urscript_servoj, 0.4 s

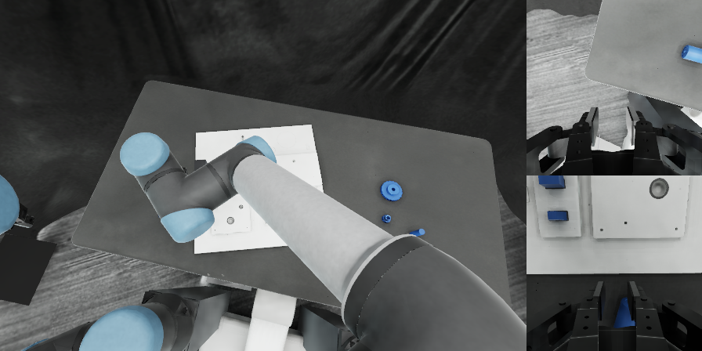R joints -134 -66 105 -129 -90 121, 306 261 74, 0 0 -100, -97 -25 0, 23. L joints -149 -121 125 -95 -90 16, 164 506 268, 0 0 -100, 26 -96 0, 29. Camera 143 26 758, 37 7 -93, 18 -98 0
servoj([-2.3408, -1.1436, 1.8308, -2.2598, -1.5700, 2.1175]) # right
rq_move(185) # right
servoj([-2.6052, -2.1114, 2.1897, -1.6501, -1.5670, 0.2737]) # left
rq_move(168) # left

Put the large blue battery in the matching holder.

servoj([-2.2406, -1.0610, 1.7298, -2.2421, -1.5705, 2.4550]) # right
rq_move(186) # right
